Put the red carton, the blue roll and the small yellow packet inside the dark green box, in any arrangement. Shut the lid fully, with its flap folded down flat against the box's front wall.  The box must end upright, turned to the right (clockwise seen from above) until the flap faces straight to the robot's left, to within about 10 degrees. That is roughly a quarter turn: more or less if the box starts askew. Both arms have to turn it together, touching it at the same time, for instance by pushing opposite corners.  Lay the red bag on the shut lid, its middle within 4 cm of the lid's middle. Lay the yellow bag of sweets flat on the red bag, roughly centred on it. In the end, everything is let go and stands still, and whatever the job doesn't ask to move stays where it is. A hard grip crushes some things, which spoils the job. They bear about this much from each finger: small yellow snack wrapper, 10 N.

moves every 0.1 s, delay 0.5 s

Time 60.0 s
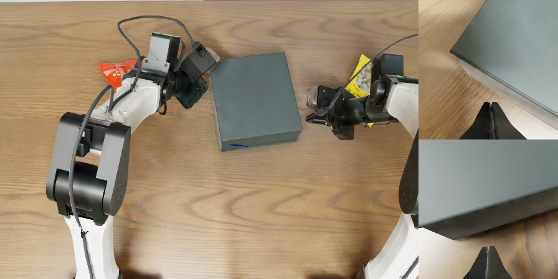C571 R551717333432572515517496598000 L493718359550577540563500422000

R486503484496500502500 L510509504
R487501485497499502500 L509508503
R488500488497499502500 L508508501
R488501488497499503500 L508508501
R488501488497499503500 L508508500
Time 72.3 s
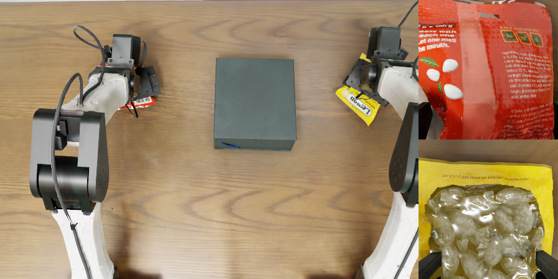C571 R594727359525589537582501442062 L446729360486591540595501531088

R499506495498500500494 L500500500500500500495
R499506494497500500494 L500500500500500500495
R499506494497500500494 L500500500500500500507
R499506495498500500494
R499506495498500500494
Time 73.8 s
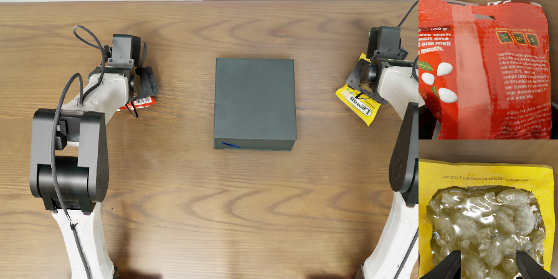C571 R594727360525589537582501442036 L446729360486591540595501531081

R498476494 L500469500
R496453496499499500500 L505448501501502500500
R495431501502497500500 L511428506504504500500
R489409507507494499500 L526413513509508499500
R484387517514492499500 L540403518514513498500
R479380523518490498500 L550411515514517498500
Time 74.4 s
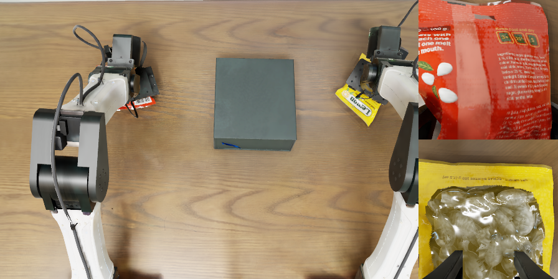C571 R594726358525591533582499442035 L446728359486592537595502531081

R475385522519488498500 L552423510512519497500
R479408516516490498500 L542441507510516497500
R484426511514492499500 L532450506509512497500
R492442508512495499500 L519457507508508497500
R496448508512497499500 L512460508509505497500
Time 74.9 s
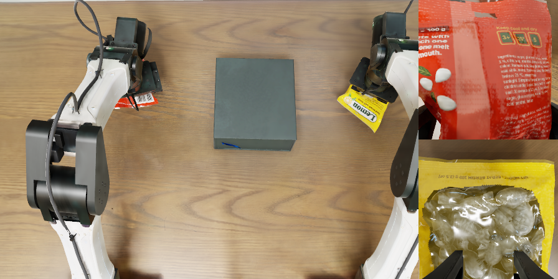C571 R590710353521595523585494447035 L454710355488594533597505523081

R497450508513498498500 L509462510509504497500
R497452508513498498500 L508463509509504497500
R497453507513499498500 L508463509509504497500
R497453507513499498500 L508464509509504497500
R498455507512499498500 L507467507508503498500
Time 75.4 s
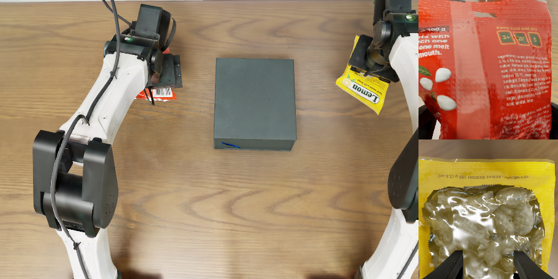C571 R584698355518595527589496455035 L464704354492594534599504511081

R500463506510500499500 L505478504506502498500
R501476504507500499500 L503492501
R501491501 L501502500
L500505500
R502503498 L499505500
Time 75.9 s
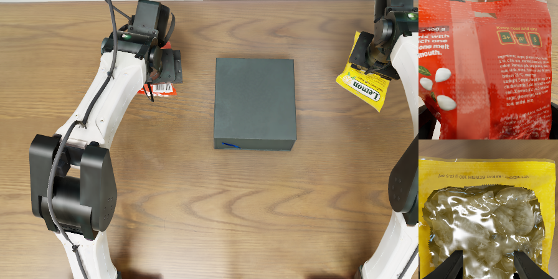C571 R583692356518593532590498456035 L465696357495591540600502509081

R501503499 L499505500
R501503499 L499505500
R501503499 L499505500
R501503499 L499505500
R501503498 L499505499
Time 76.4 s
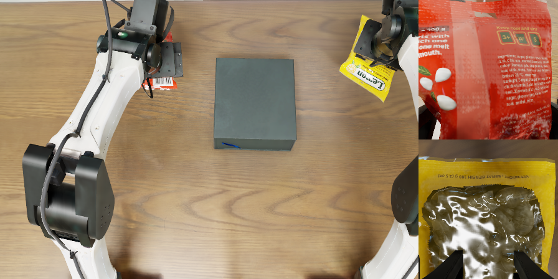C571 R583685357518590539590501456035 L466693357496590543600500508081

R501503498 L499505499
R501503498 L499505499
R501503498 L499505499
R501503498 L499505499
R501502499 L499505499
L499505498
L499505498
L499505498
L500503499
L500502500
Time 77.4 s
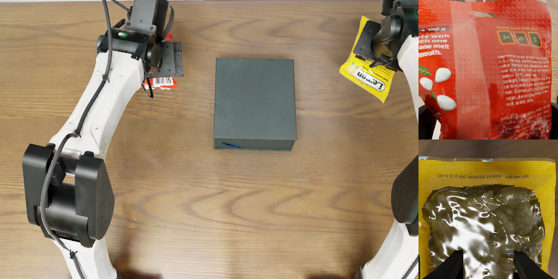C571 R583686357519591538590500456035 L466693357496590544600500508081

hold
L514502497
L528502494
L549501490
L560500488
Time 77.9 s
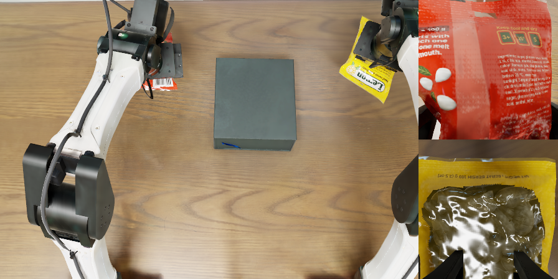C571 R584686357519591538590500456035 L466694357496590543600501508081

L567498488501497501500
L569492493503495500500
L569488494505494500500
L567489493505493500500
L558495493505492500500
L551500494506492499500
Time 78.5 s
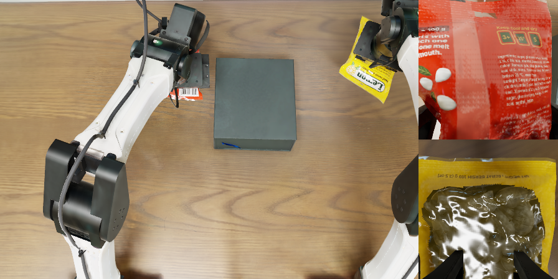C571 R584686357519591538590500456035 L486698351498592539600501502081

L535508498505493499500
L523512501505494500500
L513511506505494500500
L508509508505495500500
L505504508504496500500
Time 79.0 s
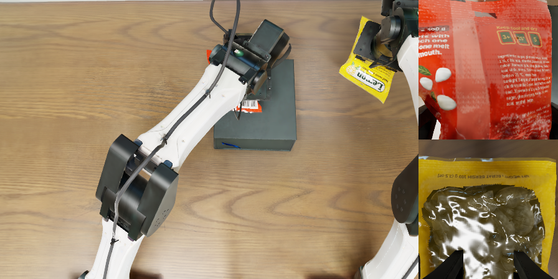C571 R584686357519591538590500456035 L515700344498592539600502502081

L504502507504497501500
L503499506503498501500
L503498506503498501500
L503498505503498501500
L502498505503498501500
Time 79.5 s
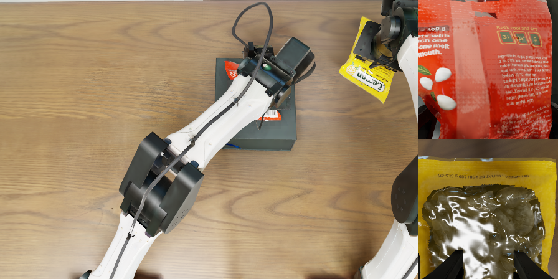C571 R584686357519591538590500456035 L522707344497592540600501506081

L502498504503498500500
L502498504502498500500
L502498504
L502498503
hold
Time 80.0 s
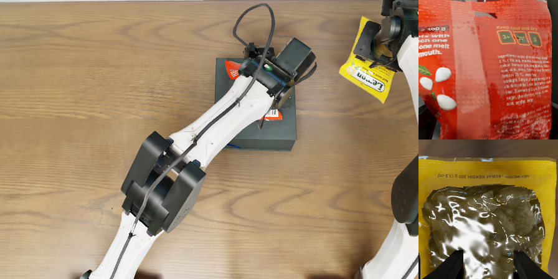C571 R584686357519591538590500456035 L522708344496591540600501506081

hold
hold
hold
hold
hold
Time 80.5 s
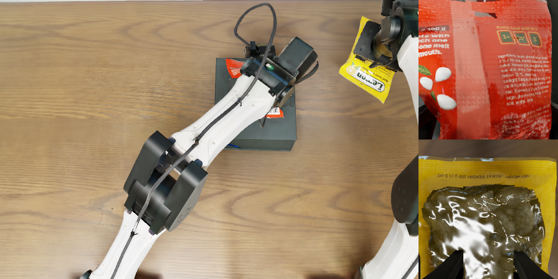C571 R584686357519591538590500456035 L522708346496591542600501508081

hold
hold
L500499500501500500514
L500499500501500500509
L500499500501500500506
hold
